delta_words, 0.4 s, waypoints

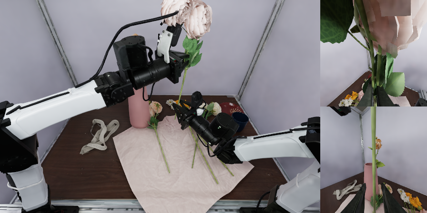R 73 372 459, -63 -25 73, 76 -1 65, 33. L 88 181 451, 84 -12 53, 54 6 -84, 4. Camera 667, 0 64 77, 100 -1 0

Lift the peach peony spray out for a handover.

R right 30 up 4 near 33 tipnear 3 cw 1 open 1 L left 6 up 3 away 3 tipnear 1 ccw 1 close 4
